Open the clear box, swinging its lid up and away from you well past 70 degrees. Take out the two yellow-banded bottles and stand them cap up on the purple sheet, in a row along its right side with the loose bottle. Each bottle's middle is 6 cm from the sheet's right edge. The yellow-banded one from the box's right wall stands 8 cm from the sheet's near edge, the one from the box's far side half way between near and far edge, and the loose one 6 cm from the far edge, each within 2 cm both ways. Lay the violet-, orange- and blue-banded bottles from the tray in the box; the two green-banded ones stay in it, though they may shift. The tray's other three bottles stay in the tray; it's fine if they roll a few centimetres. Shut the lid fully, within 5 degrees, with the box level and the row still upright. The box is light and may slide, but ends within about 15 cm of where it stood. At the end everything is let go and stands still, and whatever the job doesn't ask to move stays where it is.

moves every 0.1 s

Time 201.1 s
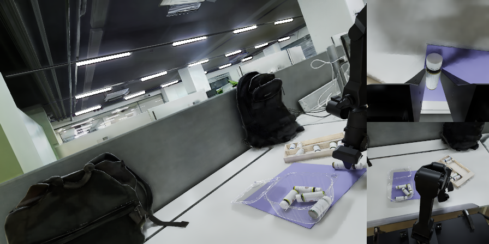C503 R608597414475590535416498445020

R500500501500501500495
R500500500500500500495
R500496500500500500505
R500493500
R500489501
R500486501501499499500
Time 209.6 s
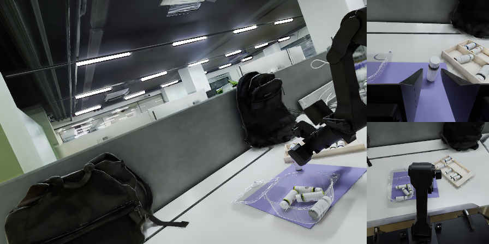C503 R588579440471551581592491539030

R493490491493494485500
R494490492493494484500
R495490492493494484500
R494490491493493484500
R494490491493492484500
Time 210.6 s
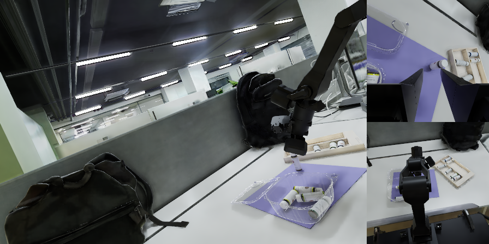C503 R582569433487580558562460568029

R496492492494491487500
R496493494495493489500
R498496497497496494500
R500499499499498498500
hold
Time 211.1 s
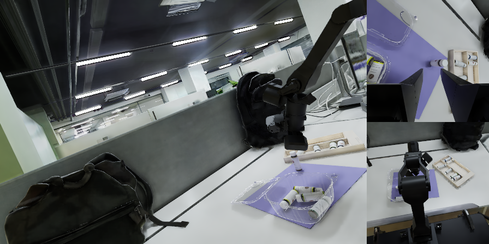C503 R580566431493584553550457575029

hold
hold
hold
R494503497498497497500
R481511488495488490500
R465519476491477481500
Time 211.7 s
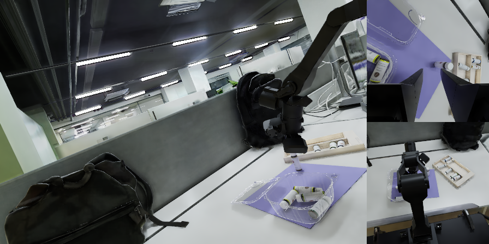C503 R575569428494588548538457582029

R455524464489467473500
R451525455489460468500
R455524451489458467500
R462519451491460469500
R472513460493467475500
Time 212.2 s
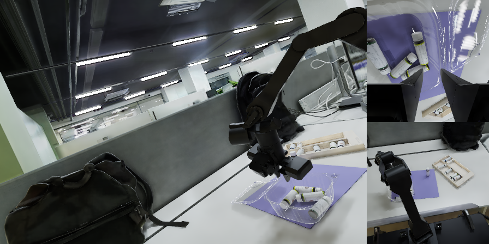C503 R552580406515593534458475587029

R483508475496479484500
R493503491499492494500
R498500499
hold
hold
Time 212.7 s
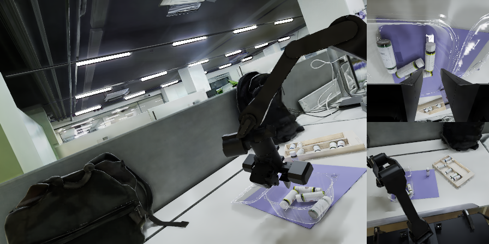C503 R548582401520592534445482582029

hold
R500503500
R500507500499500499500
R500511501
R499513502
R499514502499501499500
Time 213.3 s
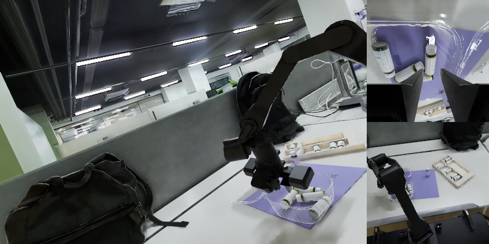C503 R548586402521592533446483582029

R498514501
R498514502
R498514502500500499500
R499511501
R499509501
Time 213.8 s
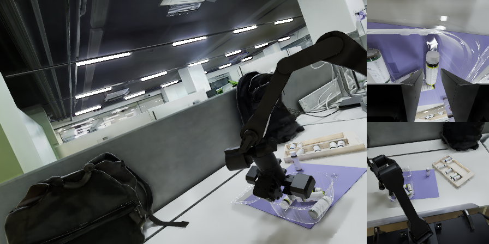C503 R548592403523592532446484583029

R498508501
R499509501
R499507501
R500506501
R499504501500500500485
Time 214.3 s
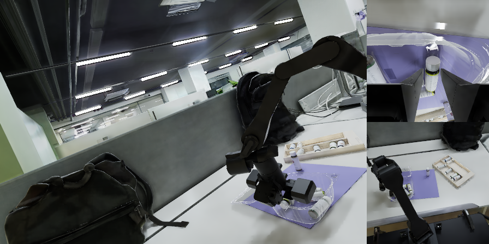C503 R547596403522592532446484583025

R500501500500500500485
R500500500500500500494
R500500500500500500495
R500500499500500500495
R500500500500500500505
R501497499
R501493499
R500489499
R500487499500500502500
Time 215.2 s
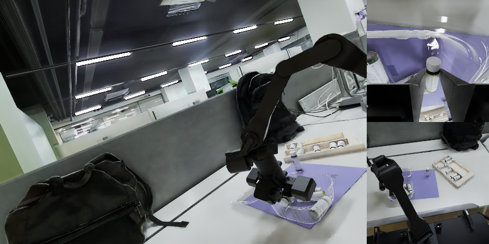C503 R548593403523592532446484583020

R499485500501501508500
R500486499500502513500
R499486500501502516500
R498486500501502517500
R499486500502502517500
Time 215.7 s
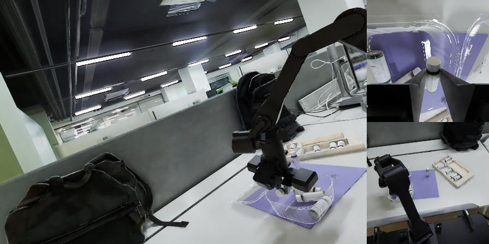C503 R547586402502594533454471584020

R499485500502502517500
R499485500502501517500
R498485500503501516500
R498485500503500516500
R498485500504500516500
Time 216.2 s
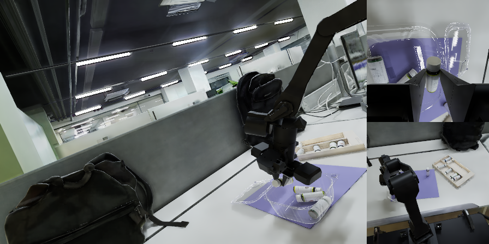C503 R547578403477590538466456583020

R498485500504499516500
R498485500504499516500
R499484500504499516500
R499484500505499516500
R499485500505498515500
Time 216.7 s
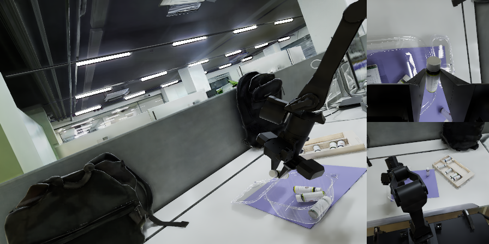C503 R546571403453577544479442579020

R498484500506498515500
R499484500506497515500
R499484501507497515500
R499484500507497514500
R499484499507497513500
